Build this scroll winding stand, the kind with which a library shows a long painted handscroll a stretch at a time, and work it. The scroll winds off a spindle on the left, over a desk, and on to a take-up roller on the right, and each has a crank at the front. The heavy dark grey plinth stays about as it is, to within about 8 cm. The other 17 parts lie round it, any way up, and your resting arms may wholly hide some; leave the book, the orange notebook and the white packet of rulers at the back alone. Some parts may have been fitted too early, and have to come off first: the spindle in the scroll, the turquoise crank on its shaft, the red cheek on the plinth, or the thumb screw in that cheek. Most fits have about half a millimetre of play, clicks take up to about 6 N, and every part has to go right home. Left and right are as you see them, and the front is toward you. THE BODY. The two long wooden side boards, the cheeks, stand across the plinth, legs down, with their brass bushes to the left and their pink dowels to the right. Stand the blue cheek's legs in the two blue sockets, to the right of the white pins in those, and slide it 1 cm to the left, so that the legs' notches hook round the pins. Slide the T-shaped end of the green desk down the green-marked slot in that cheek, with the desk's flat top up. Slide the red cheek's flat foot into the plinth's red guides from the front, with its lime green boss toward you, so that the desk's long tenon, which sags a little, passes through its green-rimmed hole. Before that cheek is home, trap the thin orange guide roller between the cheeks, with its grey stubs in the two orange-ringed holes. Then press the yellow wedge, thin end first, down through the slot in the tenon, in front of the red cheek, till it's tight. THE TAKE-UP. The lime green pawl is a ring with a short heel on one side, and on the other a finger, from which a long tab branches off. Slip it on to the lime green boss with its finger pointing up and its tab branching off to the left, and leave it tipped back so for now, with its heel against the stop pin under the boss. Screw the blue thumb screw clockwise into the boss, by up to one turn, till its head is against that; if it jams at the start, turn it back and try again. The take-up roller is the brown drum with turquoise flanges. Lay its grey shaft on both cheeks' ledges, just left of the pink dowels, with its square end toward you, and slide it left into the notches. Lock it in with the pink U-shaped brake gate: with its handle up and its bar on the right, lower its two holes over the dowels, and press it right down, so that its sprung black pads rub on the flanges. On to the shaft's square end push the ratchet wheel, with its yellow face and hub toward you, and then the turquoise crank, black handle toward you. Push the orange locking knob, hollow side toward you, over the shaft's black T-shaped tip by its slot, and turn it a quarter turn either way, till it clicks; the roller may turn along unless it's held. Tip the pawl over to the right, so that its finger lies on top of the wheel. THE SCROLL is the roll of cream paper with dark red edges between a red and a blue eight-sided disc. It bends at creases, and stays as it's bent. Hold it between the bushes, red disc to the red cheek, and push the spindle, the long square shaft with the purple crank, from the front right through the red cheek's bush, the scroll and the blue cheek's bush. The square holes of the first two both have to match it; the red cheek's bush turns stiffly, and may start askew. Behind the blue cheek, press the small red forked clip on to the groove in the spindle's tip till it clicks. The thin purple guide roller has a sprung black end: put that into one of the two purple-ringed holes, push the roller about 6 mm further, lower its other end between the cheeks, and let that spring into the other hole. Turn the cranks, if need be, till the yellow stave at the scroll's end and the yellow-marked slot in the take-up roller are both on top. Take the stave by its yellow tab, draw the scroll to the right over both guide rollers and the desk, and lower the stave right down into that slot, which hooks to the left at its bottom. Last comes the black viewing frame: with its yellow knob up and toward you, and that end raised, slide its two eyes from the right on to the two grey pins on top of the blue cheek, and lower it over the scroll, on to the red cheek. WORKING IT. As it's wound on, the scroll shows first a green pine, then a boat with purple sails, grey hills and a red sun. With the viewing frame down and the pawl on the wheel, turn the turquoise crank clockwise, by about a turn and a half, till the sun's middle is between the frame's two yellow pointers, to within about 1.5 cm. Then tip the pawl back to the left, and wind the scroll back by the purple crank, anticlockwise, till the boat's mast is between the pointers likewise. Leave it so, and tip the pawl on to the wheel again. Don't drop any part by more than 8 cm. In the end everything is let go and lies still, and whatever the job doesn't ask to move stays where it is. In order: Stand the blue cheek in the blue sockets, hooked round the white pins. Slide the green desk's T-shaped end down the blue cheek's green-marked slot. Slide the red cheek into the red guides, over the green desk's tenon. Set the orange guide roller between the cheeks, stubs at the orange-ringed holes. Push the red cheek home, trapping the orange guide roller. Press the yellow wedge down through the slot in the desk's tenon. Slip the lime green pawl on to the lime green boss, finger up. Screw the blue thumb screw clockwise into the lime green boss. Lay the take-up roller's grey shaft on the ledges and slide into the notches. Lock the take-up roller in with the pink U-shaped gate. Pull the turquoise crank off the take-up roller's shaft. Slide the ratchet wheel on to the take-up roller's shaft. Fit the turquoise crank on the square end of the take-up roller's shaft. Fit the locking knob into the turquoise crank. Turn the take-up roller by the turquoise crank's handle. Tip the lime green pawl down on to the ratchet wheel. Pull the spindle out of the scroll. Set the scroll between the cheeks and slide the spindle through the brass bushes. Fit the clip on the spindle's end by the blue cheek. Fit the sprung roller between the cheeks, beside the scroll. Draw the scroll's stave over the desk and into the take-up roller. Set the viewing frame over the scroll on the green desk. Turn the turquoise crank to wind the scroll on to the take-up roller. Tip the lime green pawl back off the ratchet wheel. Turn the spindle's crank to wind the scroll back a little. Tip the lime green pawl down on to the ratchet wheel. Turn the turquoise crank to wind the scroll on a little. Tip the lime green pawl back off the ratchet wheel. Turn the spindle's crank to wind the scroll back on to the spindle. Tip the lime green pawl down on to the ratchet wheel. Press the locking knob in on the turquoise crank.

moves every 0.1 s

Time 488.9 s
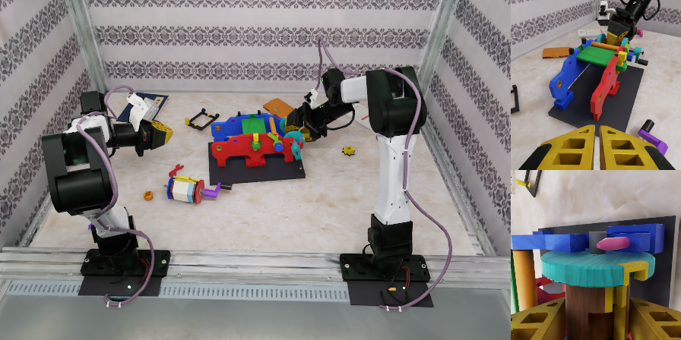C544 R523685486429568520570571507040 L444659452583529548550500413000

R502501499500500499462
R502500499500500499462
hold
R502501499
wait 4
R497500499499498500490
R494499498498496501490
R491499498498494502490
R491498500498494502490
R488498500499495503490
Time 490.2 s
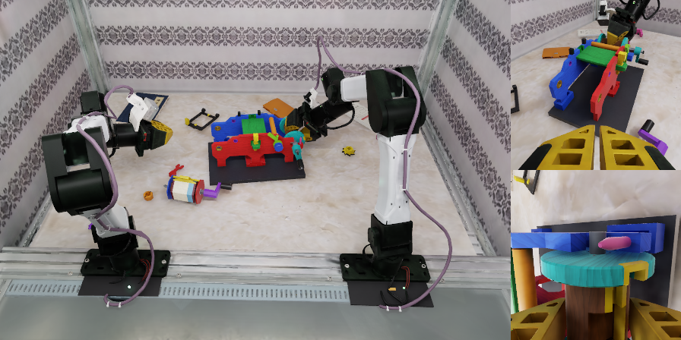C544 R523685486430569519571570508040 L444659452583529548550500413000

R486498498498496504490
R483498497498497504490
R483498497498497504490
R485498498498498504490
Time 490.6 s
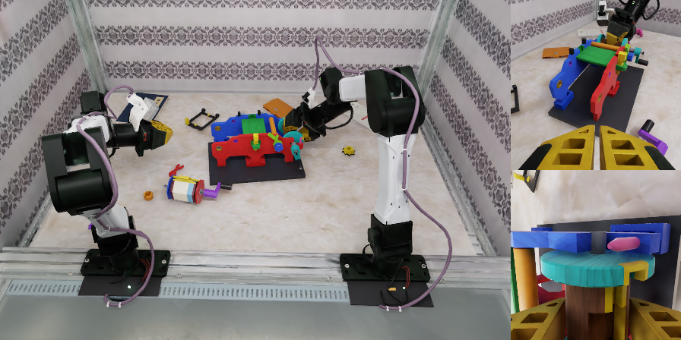C544 R522685485430569518571570509040 L444659452583529548550500413000

R487498498498500505490
R487498498498499505490
R488498498498498505490
R489498498498497504490
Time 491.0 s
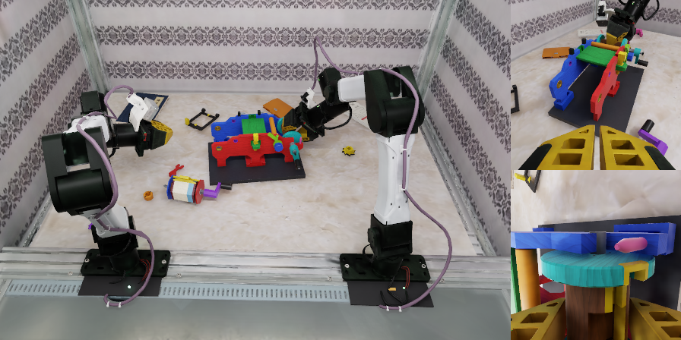C544 R521685485430569518571570509040 L444659452583529548550500413000

R490498498498498504490
R492498499498498504490
R492498499498498504490
R493498499499498503490
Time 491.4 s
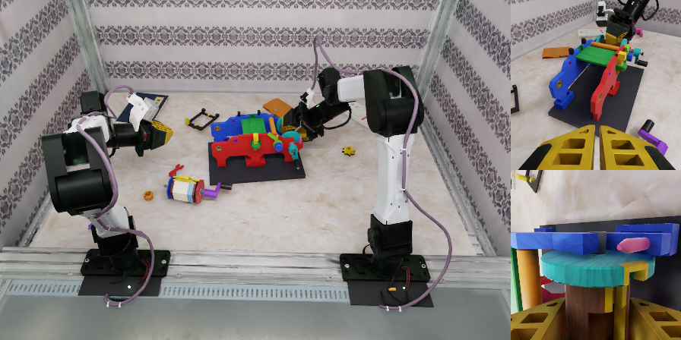C544 R520685485429568518570571508040 L444659452583529548550500413000

R493498498499498503490
R493498498499498503490
R494498498499498503490
R493498498499498503490
R493498498499498503490
R497499499499499501520
R500501500500500500520
R503501501500501499518
